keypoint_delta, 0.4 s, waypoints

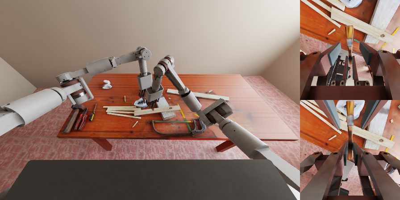R 8 545 408, -9 98 18, 89 0 45, 12. L -16 546 457, 10 98 -20, 89 0 46, 47. Base. Camera 768, 0 77 64, 100 0 0

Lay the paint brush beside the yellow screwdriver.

R500500500511500506489500494 L500500500460500479540501520 B500500500
